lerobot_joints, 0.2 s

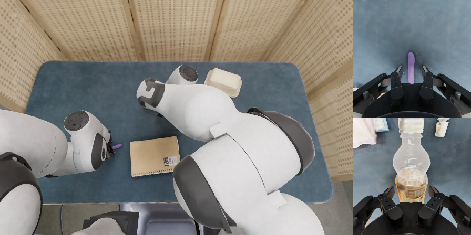R joints 36 35 -8 -114 49 155 45, 559 69 31, 8 33 -94, -97 24 0, 82. L joints -8 8 10 -164 -8 172 -150, 347 281 21, 0 1 -100, 90 43 0, 46. Camera 157 -7 857, 38 0 -92, 4 -100 2
{"right_j1.pos": 36.0, "right_j2.pos": 35.2, "right_j3.pos": -7.6, "right_j4.pos": -113.6, "right_j5.pos": 49.1, "right_j6.pos": 154.7, "right_j7.pos": 45.3, "right_grip.pos": 97, "left_j1.pos": -7.8, "left_j2.pos": 7.8, "left_j3.pos": 10.4, "left_j4.pos": -164.0, "left_j5.pos": -7.7, "left_j6.pos": 171.8, "left_j7.pos": -150.3, "left_grip.pos": 54}

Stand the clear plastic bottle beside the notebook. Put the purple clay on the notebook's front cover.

{"right_j1.pos": 36.0, "right_j2.pos": 35.2, "right_j3.pos": -7.7, "right_j4.pos": -113.5, "right_j5.pos": 49.0, "right_j6.pos": 154.5, "right_j7.pos": 45.3, "right_grip.pos": 97, "left_j1.pos": -7.9, "left_j2.pos": 7.5, "left_j3.pos": 10.5, "left_j4.pos": -164.2, "left_j5.pos": -7.6, "left_j6.pos": 171.5, "left_j7.pos": -150.4, "left_grip.pos": 54}
